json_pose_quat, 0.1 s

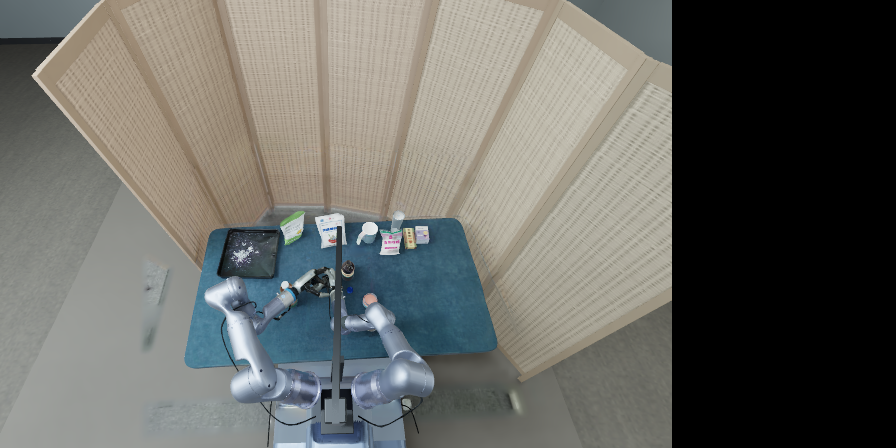R 478 89 61, 17 96 -24, 99 -17 1, 66, tips -24 86 119, -44 144 132, -35 75 73, -49 70 65, -64 71 56. L 356 23 269, -25 -97 0, 97 -25 0, 61, tips 12 86 125, 30 140 143, 37 66 97, 46 70 74, 63 69 66. Camera -108 -5 1397, 56 0 -83, -1 -100 -1
{"right": {"position": [0.478, 0.089, 0.061], "rotation": [0.394, -0.601, -0.509, -0.473], "gripper": 0.066, "thumb": [-0.024, 0.086, 0.119], "index": [-0.044, 0.144, 0.132], "middle": [-0.035, 0.075, 0.073], "ring": [-0.049, 0.070, 0.065], "little": [-0.064, 0.071, 0.056]}, "left": {"position": [0.356, 0.023, 0.269], "rotation": [0.432, 0.561, 0.432, -0.558], "gripper": 0.061, "thumb": [0.012, 0.086, 0.125], "index": [0.030, 0.140, 0.143], "middle": [0.037, 0.066, 0.097], "ring": [0.046, 0.070, 0.074], "little": [0.063, 0.069, 0.066]}}

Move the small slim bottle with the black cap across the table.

{"right": {"position": [0.476, 0.091, 0.060], "rotation": [0.401, -0.600, -0.508, -0.471], "gripper": 0.021, "thumb": [-0.019, 0.095, 0.111], "index": [-0.042, 0.130, 0.132]}, "left": {"gripper": 0.060, "index": [0.030, 0.141, 0.143]}}
